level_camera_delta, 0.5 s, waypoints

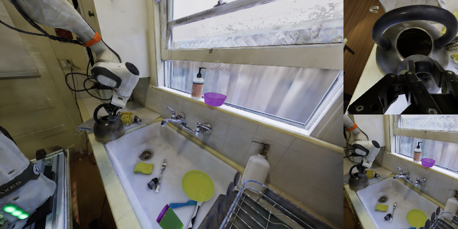R -364 307 609, -58 76 29, 51 6 85, 30. Camera 499, 1 46 89, 100 -1 0

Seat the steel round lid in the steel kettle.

R467505520499498501470
